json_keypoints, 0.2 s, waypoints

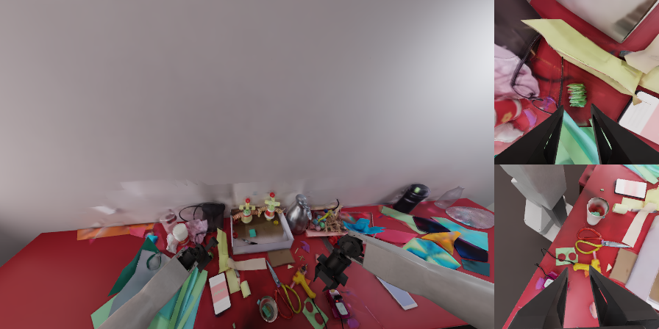R 350 -231 200, -29 41 -86, 82 57 0, 34. L 509 277 67, 42 -12 -90, -67 -71 -22, 43. Base. Camera 153 62 894, 84 -1 -55, -1 -100 0
{"right": {"points": [384.8, -280.5, 303.2, 327.7, -246.4, 199.6, 372.3, -215.4, 199.5]}, "left": {"points": [458.6, 291.7, 175.2, 487.6, 254.9, 60.3, 529.9, 299.6, 74.0]}, "base": [0.0, 0.0, 0.000]}

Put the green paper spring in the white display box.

{"right": {"points": [384.5, -280.6, 303.2, 327.9, -246.3, 199.6, 372.1, -215.5, 199.6]}, "left": {"points": [459.4, 291.7, 169.6, 488.4, 256.0, 54.3, 530.9, 301.5, 68.6]}}
